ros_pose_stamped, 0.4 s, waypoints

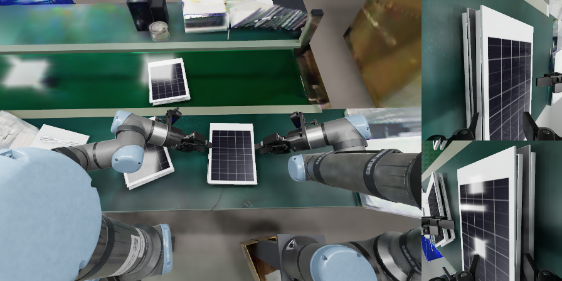R 369 -175 77, 0 82 -58, 0 -58 -82, 51. L 370 30 78, 0 -82 -57, -1 -57 82, 50. Camera 78 -4 753, 43 2 -90, 3 -100 -1
right_pose: {position: {x: 0.3690, y: -0.1750, z: 0.0774}, orientation: {x: -0.888, y: 0.002, z: 0.001, w: 0.459}}
right_gripper: {position: 0.0510}
left_pose: {position: {x: 0.3701, y: 0.0300, z: 0.0784}, orientation: {x: 0.887, y: -0.004, z: 0.000, w: 0.463}}
left_gripper: {position: 0.0503}

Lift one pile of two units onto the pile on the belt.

right_pose: {position: {x: 0.3688, y: -0.1690, z: 0.0354}, orientation: {x: -0.888, y: 0.000, z: 0.000, w: 0.460}}
right_gripper: {position: 0.0506}
left_pose: {position: {x: 0.3703, y: 0.0220, z: 0.0364}, orientation: {x: 0.887, y: -0.005, z: -0.001, w: 0.462}}
left_gripper: {position: 0.0513}
